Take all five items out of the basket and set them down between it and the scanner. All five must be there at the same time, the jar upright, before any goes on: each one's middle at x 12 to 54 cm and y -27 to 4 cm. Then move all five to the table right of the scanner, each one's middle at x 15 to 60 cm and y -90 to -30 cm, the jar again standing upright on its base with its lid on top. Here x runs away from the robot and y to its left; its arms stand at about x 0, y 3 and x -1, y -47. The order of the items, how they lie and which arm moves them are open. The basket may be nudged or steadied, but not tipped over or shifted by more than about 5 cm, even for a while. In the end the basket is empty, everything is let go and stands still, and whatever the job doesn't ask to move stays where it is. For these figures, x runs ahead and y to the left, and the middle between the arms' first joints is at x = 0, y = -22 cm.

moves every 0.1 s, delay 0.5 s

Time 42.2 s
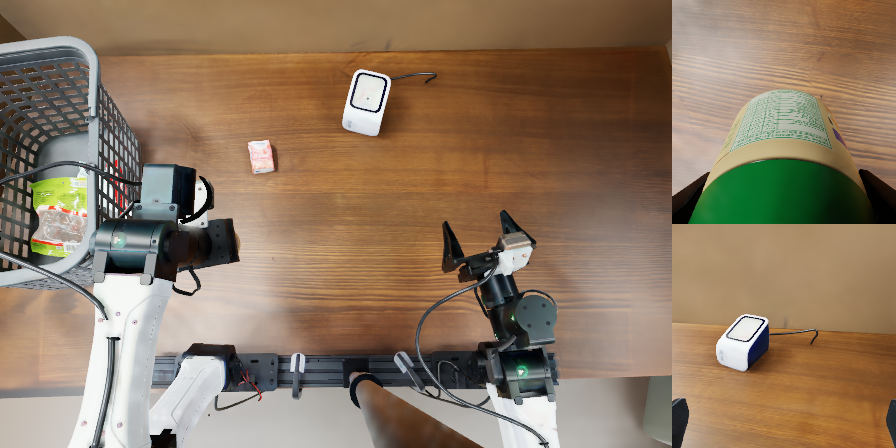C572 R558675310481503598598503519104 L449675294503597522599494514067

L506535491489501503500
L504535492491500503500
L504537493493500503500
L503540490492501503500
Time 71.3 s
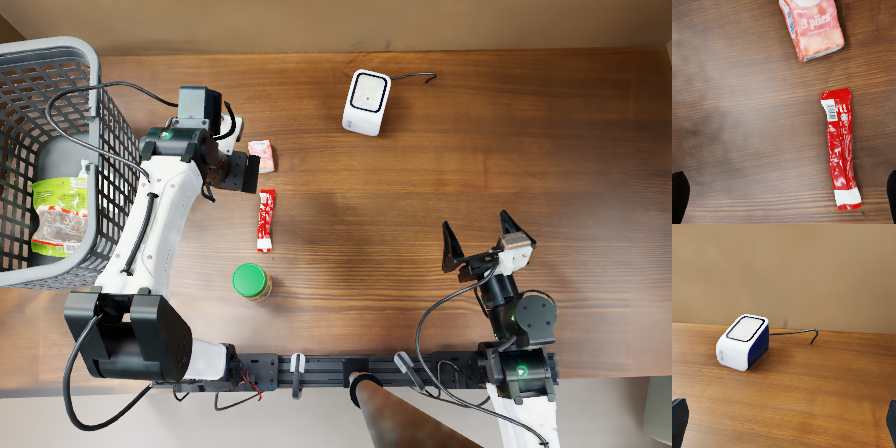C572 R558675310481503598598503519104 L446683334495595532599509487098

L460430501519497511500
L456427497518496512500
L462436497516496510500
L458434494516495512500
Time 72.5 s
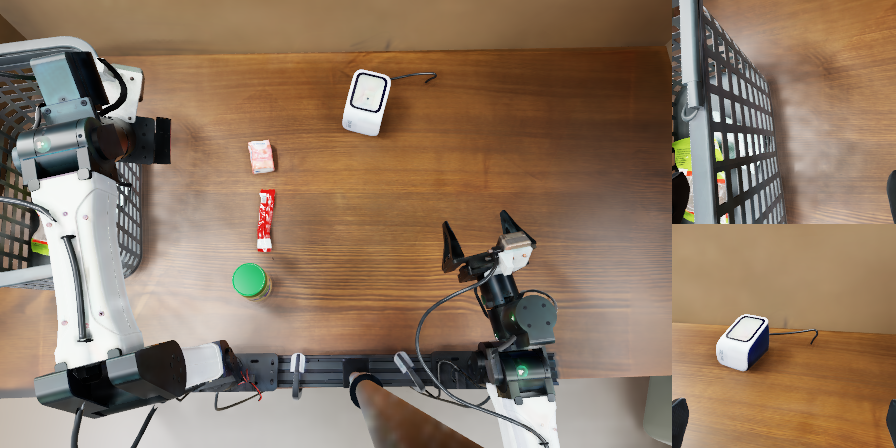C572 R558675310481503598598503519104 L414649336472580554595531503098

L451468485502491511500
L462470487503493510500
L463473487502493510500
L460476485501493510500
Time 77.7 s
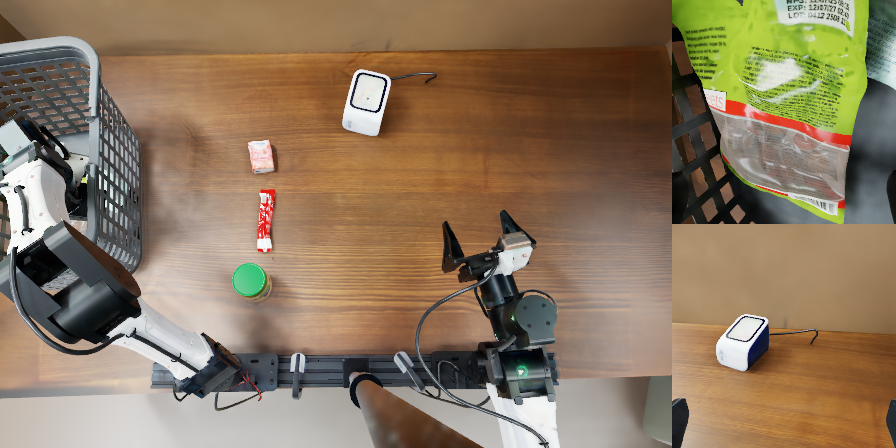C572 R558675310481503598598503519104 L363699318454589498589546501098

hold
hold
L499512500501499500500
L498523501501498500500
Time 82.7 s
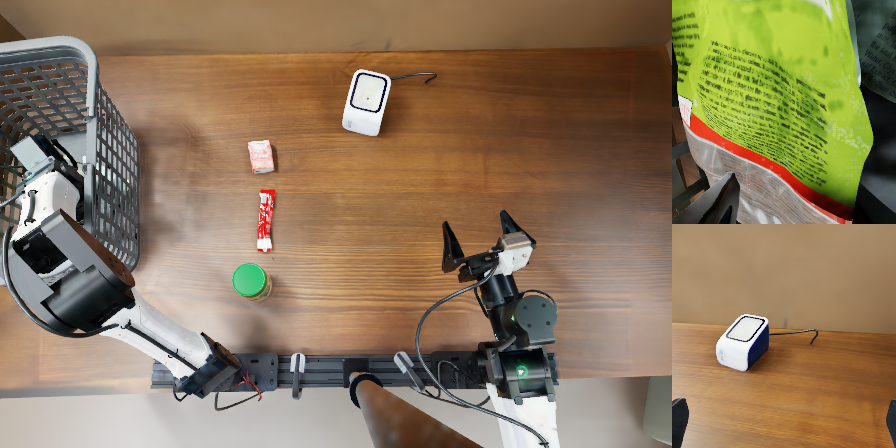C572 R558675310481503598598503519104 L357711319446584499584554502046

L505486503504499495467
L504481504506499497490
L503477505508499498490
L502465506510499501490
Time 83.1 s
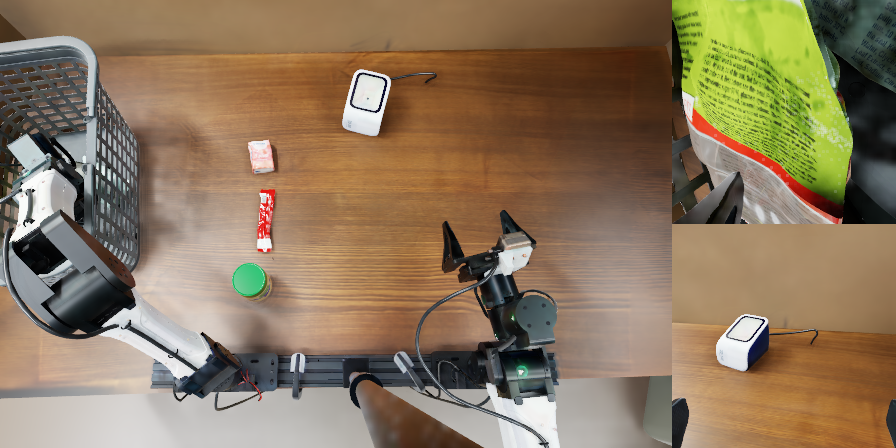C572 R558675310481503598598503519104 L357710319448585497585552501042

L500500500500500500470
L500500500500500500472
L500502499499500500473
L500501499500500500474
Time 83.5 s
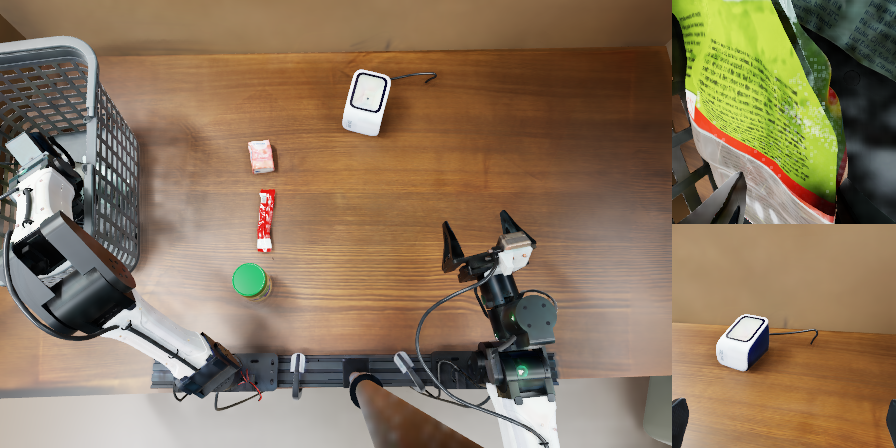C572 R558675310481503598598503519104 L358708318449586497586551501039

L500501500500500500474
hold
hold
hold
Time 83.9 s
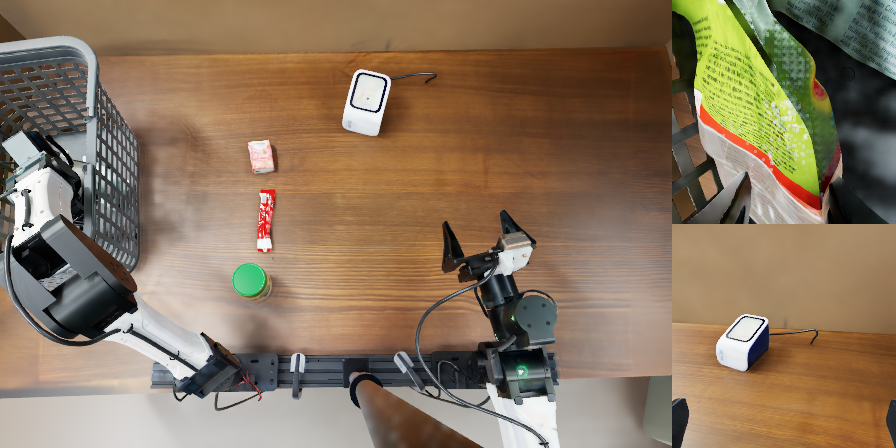C572 R558675310481503598598503519104 L359707318450586498586550501036

L501499500
L501498500
L500496500
L500494500
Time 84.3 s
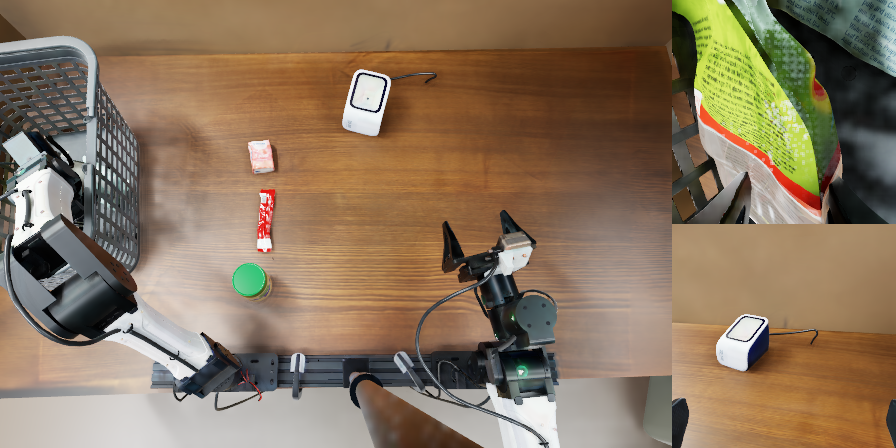C572 R558675310481503598598503519104 L359707318449586498586551501035

L500494500
L500494501
L499494501
L499494501
L500494501
L500494501
L499494501
L499494502
L499495502
L498495502
L498495503
L498495503
L498496502
L498496502
L498497502
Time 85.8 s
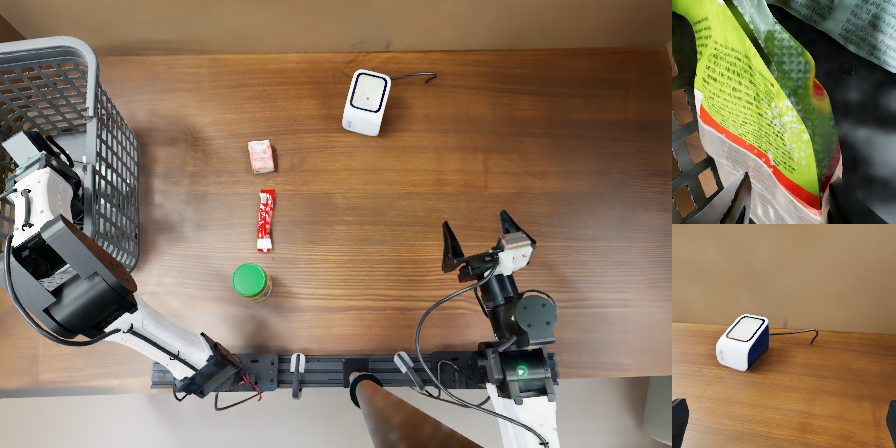C572 R558675310481503598598503519104 L359706318450587497587550500035

L498497502
L498497501
L498497501
L498497501
L499497501
L499497501
L499497501
L498497501
L499497501
L499498500
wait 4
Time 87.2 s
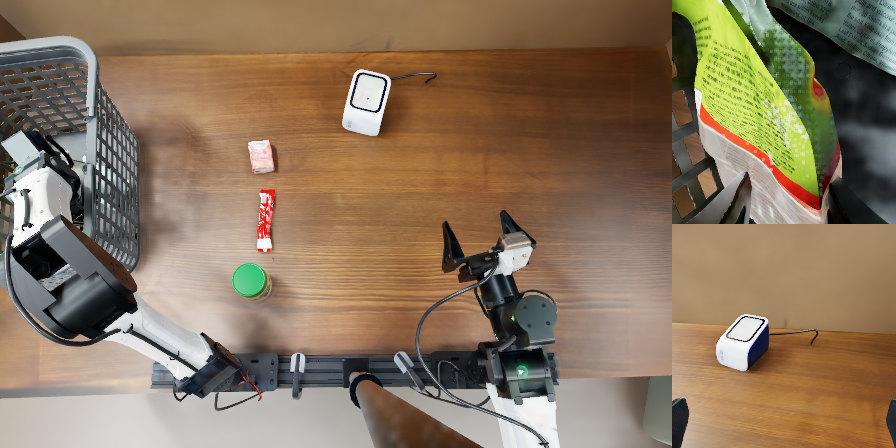C572 R558675310481503598598503519104 L359706318451587498587549500035

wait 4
L503496500500499498490
L506494500500499496490
L508486500500500494490
L508479502501500494490
L507472504502500495490
L506468505502500496490
L504468504502500497490
L503471504
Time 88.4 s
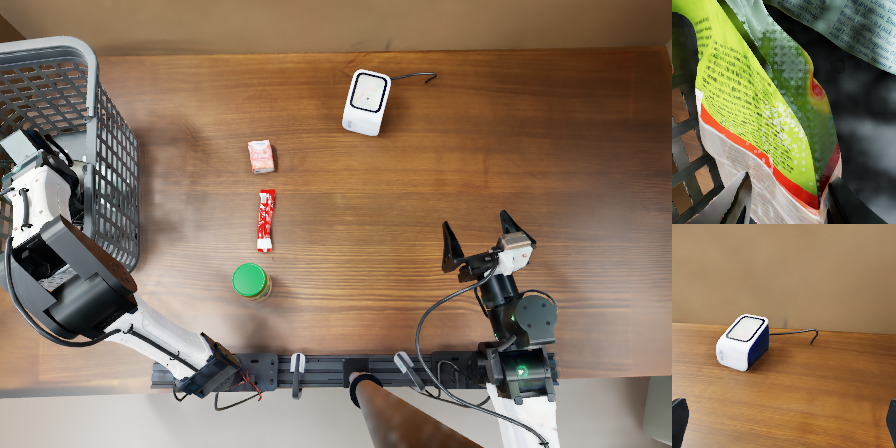C572 R558675310481503598598503519104 L361705317454589497589546500035

L502481503
L501491502
L502498501
L502500500
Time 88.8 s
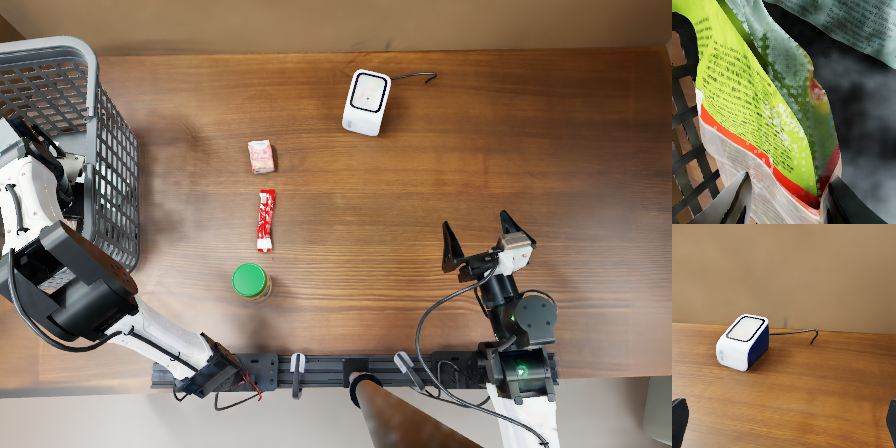C572 R558675310481503598598503519104 L363695318459591497591541501035

L502500500
L502500500
hold
hold
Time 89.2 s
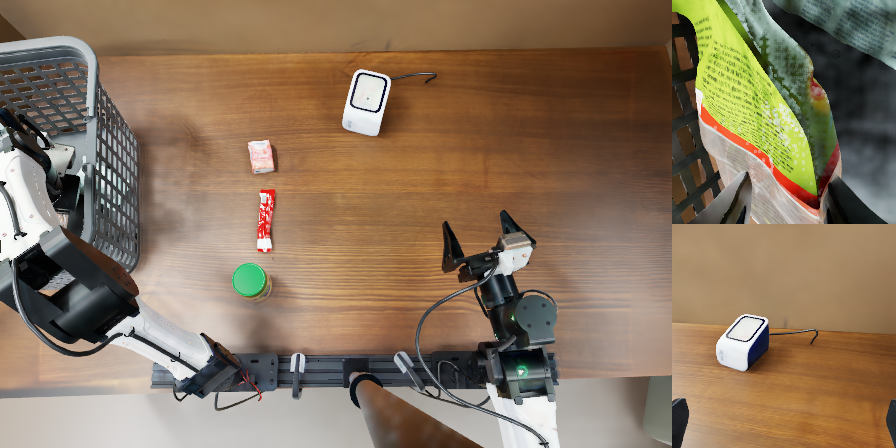C572 R558675310481503598598503519104 L363691318459591499591541502035

hold
L500502500
L500502500
L500502500
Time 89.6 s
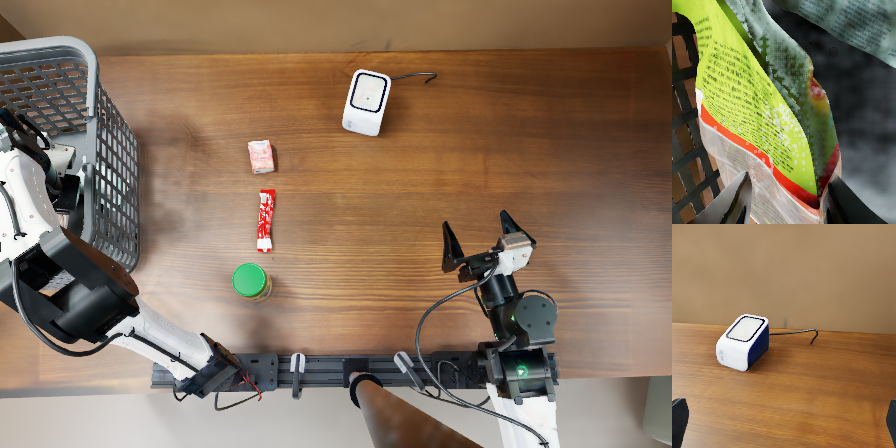C572 R558675310481503598598503519104 L363690318459591498591541502035

L500502500
L500502500
L499489501503500502490
L498475502506500504490
L499454503513500505490
L501434505519501506490
L505425506524502504490
L507428505526504502490
L514436505525506499490
L520441506524509498490
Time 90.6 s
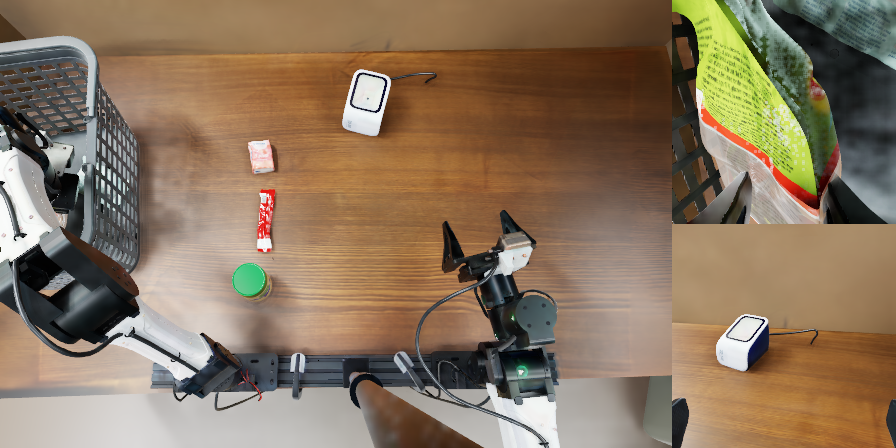C572 R558675310481503598598503519104 L363687319458591501591541503035

L530440509523513499490
L536438509522515501490
L544439509518518504490
L550442510515519507490
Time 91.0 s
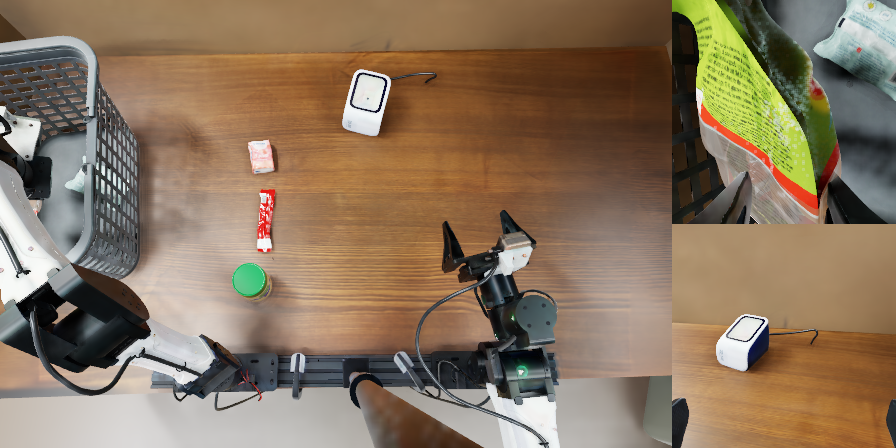C572 R558675310481503598598503519104 L365664321454585525589545512035

L558450511511521510490
L563456511508521512490
L558469507504519512490
L549482504501516511490
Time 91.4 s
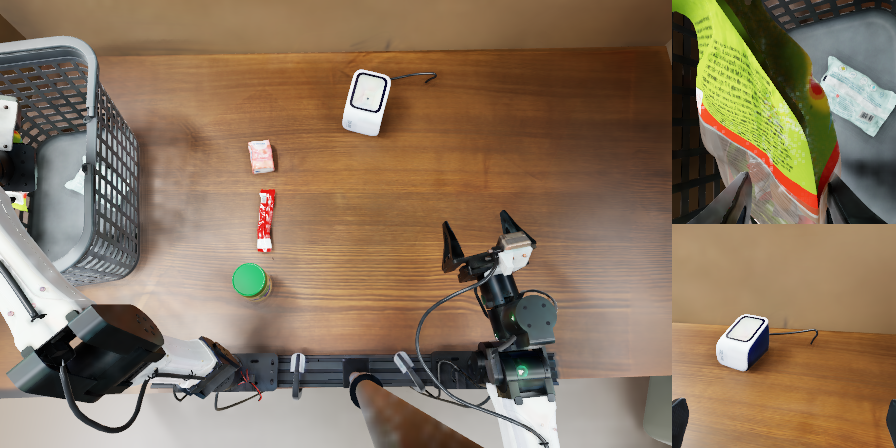C572 R558675310481503598598503519104 L373645322457577548590542513035

L542493502498513510490
L526504501496508507490
L526511501495508507490
L530516502494508508490
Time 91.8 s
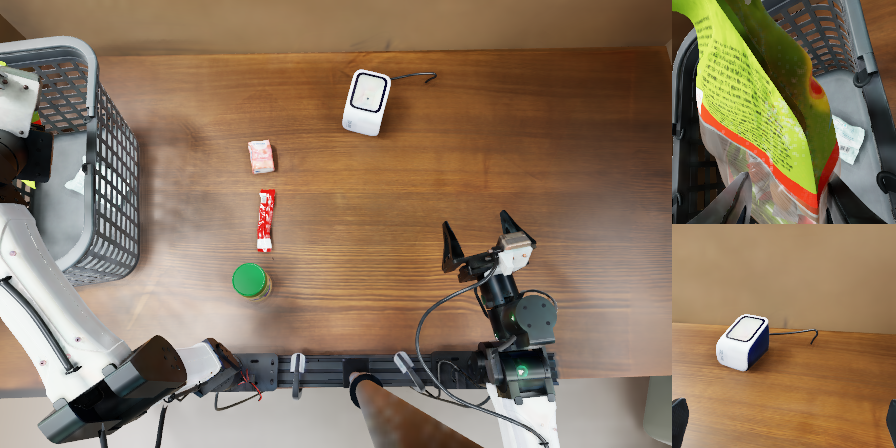C572 R558675310481503598598503519104 L393628326461565566586552500035

L539515503495511509490
L526510502497508508490
L523514502496506507490
L526521504495507507490
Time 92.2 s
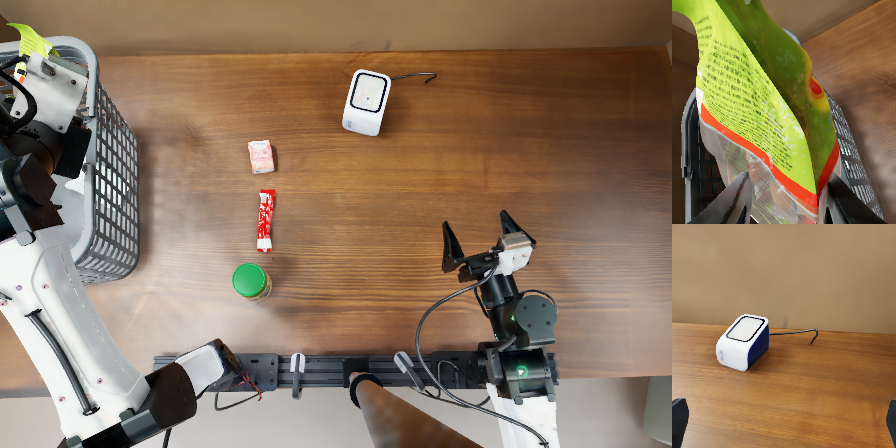C572 R558675310481503598598503519104 L405624327465561571581558490035

L533528506494509507490
L522522504495506506490
L520523502495505505490
L522526502495506505490
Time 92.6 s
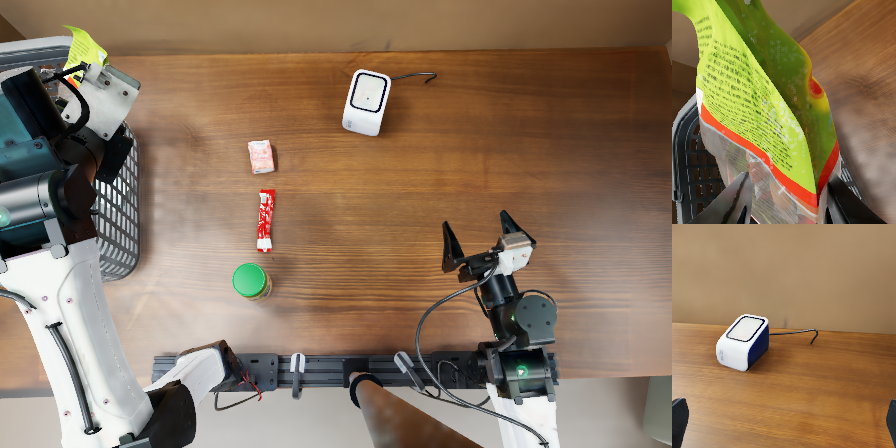C572 R558675310481503598598503519104 L417626327469561573576562480034

L529533503493508505490
L521527503495505505490
L520528502495505505490
L522530502495505505490
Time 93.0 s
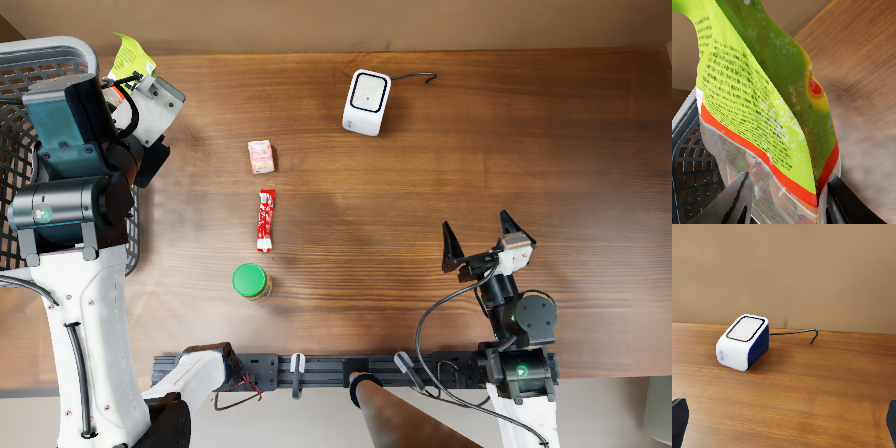C572 R558675310481503598598503519104 L427632329474563573571564470034

L527535501494506505490
L519528501495504504490
L518529499495503504490
L520532499495504505490
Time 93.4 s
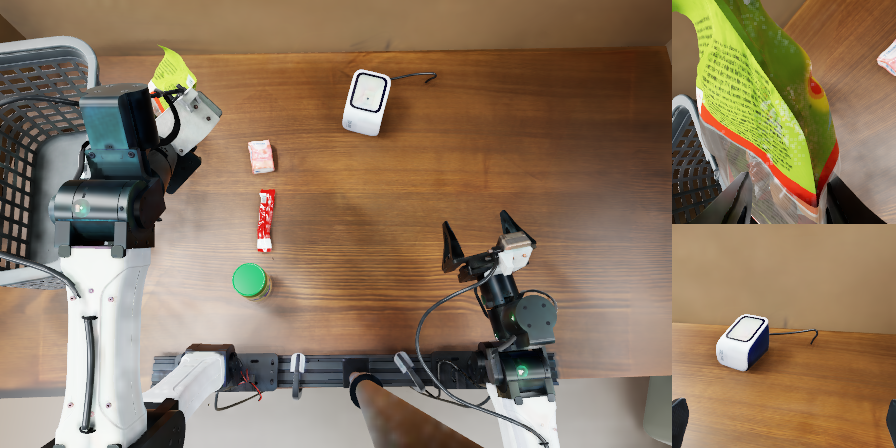C572 R558675310481503598598503519104 L437639330479566572565564460034

L526539499494505505490
L517531499495503504490
L517532499495503505490
L520536499495504506490
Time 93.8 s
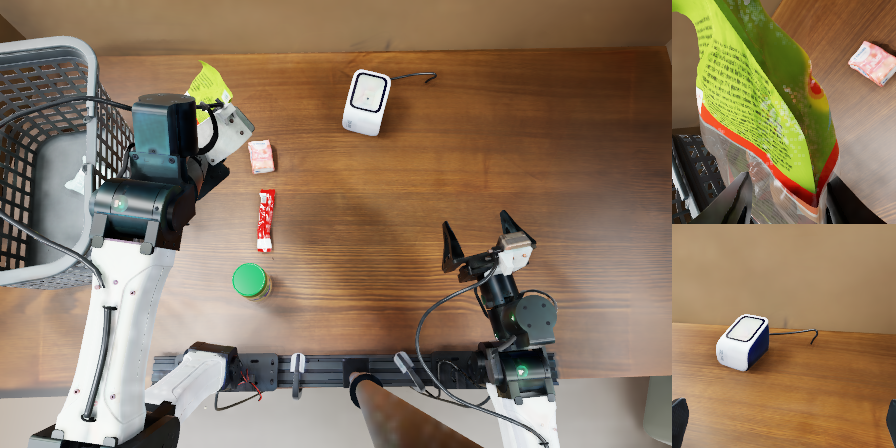C572 R558675310481503598598503519104 L445646330482569570560564452034

L526544498493505507490
L517537498494503506490
L517537499495503507490
L519538499496504507490
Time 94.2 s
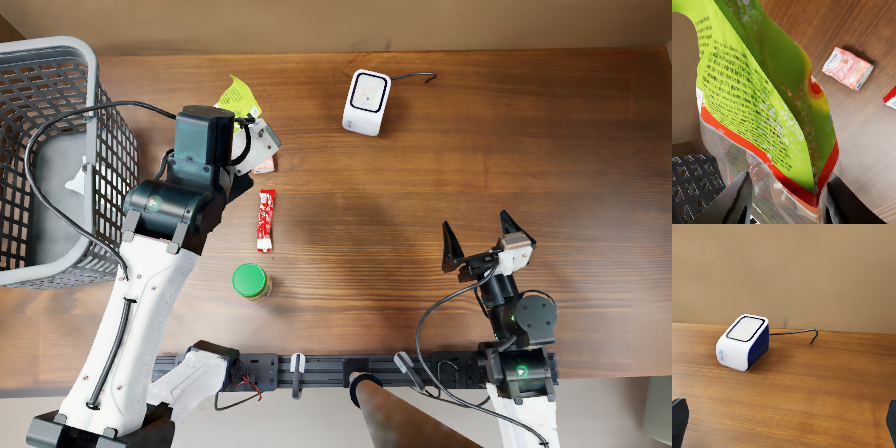C572 R558675310481503598598503519104 L453654330485571569554564445034

L525544497495505509490
L516538497495503508490
L516536498496503508490
L518536500498503508490
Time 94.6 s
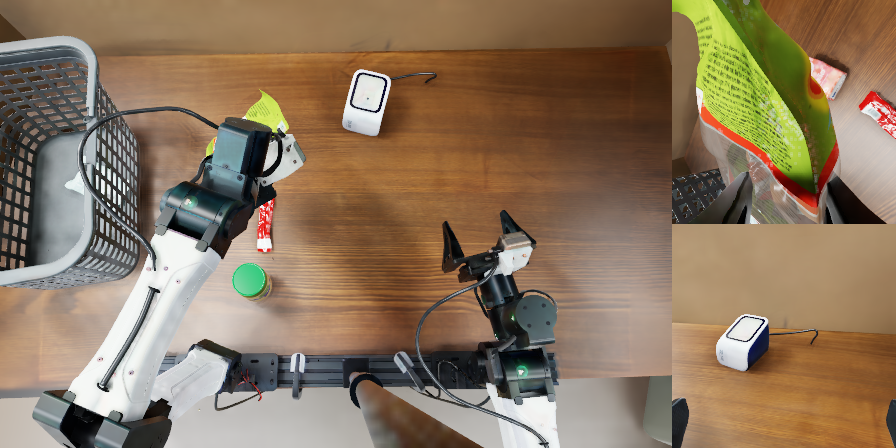C572 R558675310481503598598503519104 L461662329487573567548563439034

L525542499498505510490
L515538497497503509490
L514536498498502509490
L517535501500502509490
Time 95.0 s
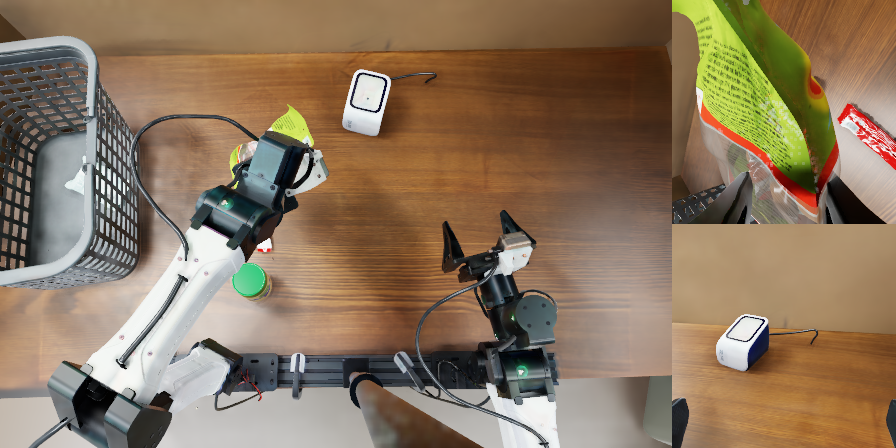C572 R558675310481503598598503519104 L470671329489575565540564434034

L524541502500504510490
L514537498499502510490
L512536499500502510490
L515536502502502509490
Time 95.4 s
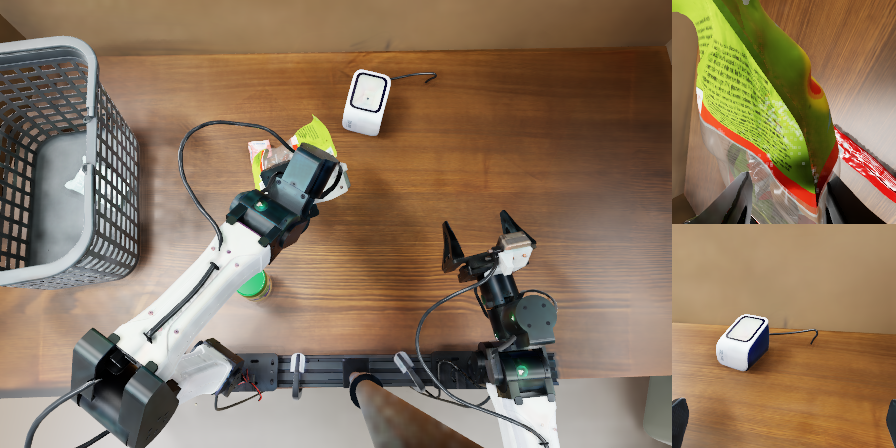C572 R558675310481503598598503519104 L478679330489575566532565431034

L520542502502503510490
L510538498500502510490
L506539496500501509490
L504538498501500508490
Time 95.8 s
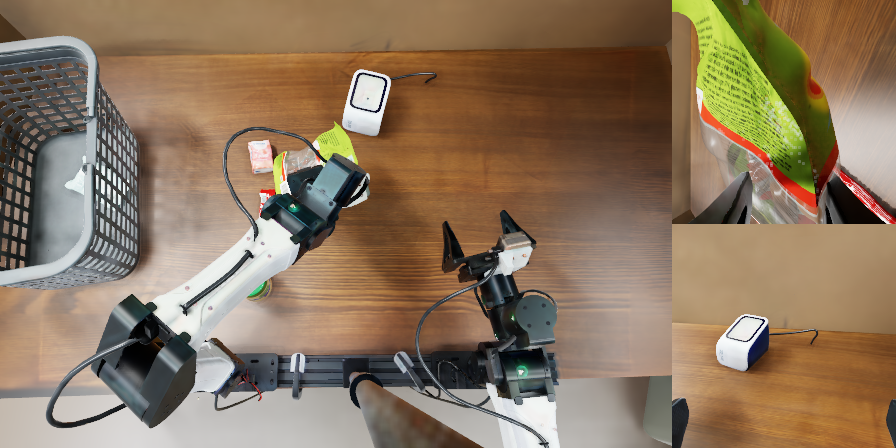C572 R558675310481503598598503519104 L487687332489573567525568431034

L505541497501501508490
L500539494499501509490
L495534493499500508490
L493529494500499507490
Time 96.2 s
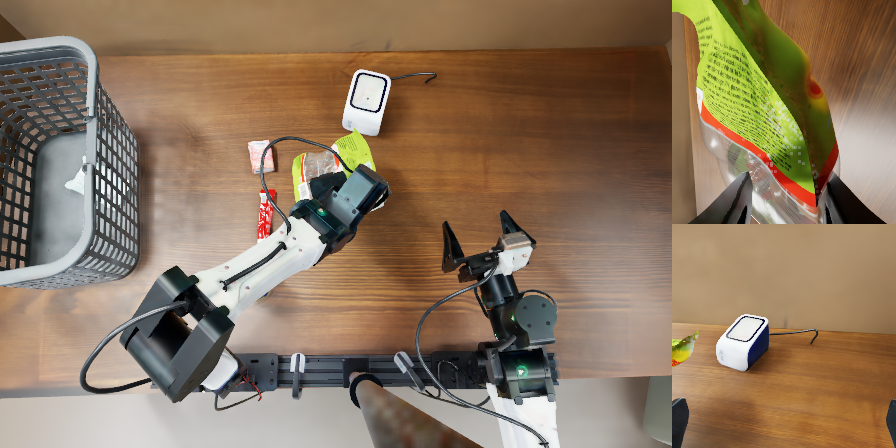C572 R558675310481503598598503519104 L495695334490571570520570432034

L491528493500499507490
L490527492499499507490
L490526492499499506490
L491524493499500506490
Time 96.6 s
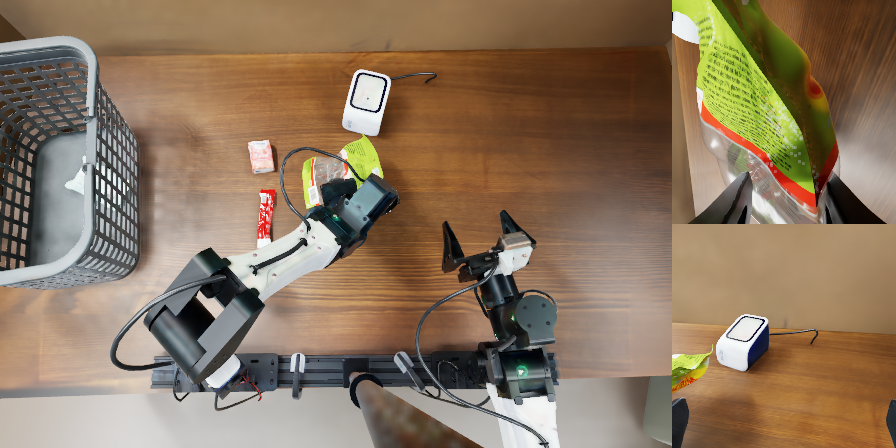C572 R558675310481503598598503519104 L499704335490570571517572432034

L491523493499500506490
L491524492499500506490
L490522492499500506490
L490520492498500506490
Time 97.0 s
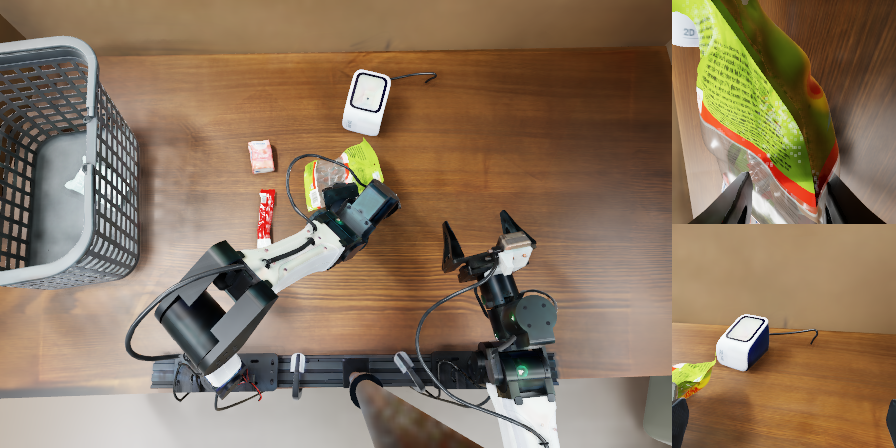C572 R558675310481503598598503519104 L500708335489569572517572433034

L490517492499500506490
L491515493499500506490
L490515492499500506490
L490515492498500506490
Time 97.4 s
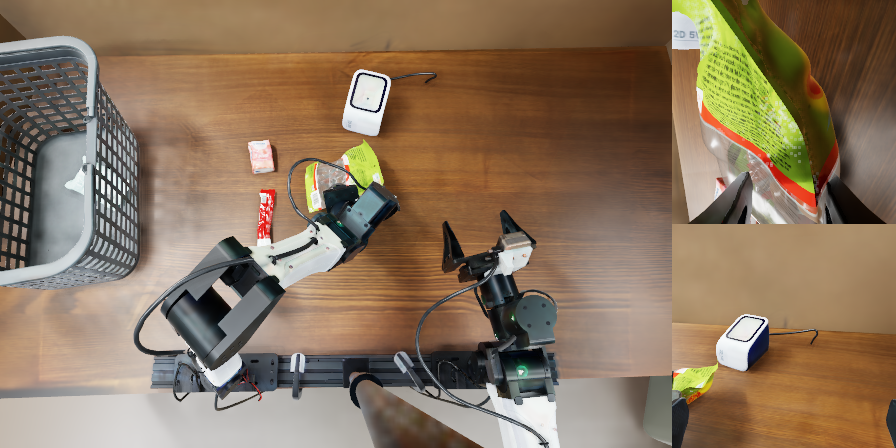C572 R558675310481503598598503519104 L500711335489569572517573433034

L490515492498500506490
L492512494499500506490
L495506496500500504490
L498501499
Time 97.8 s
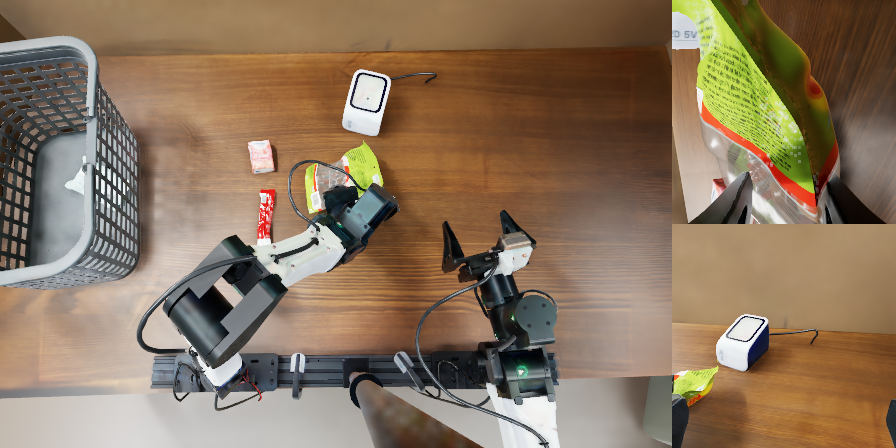C572 R558675310481503598598503519104 L500712335489569572517573433034

hold
hold
hold
hold
